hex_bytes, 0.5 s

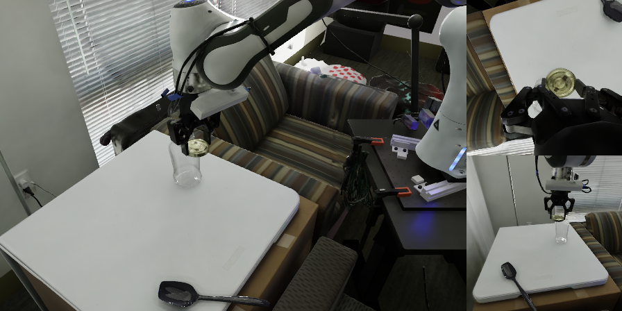R -92 551 706, -2 100 -4, -74 -4 -67, 65. Camera 760, 0 63 77, 100 0 0

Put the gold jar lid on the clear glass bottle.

5D877C7DA7FC7ED82FB7D
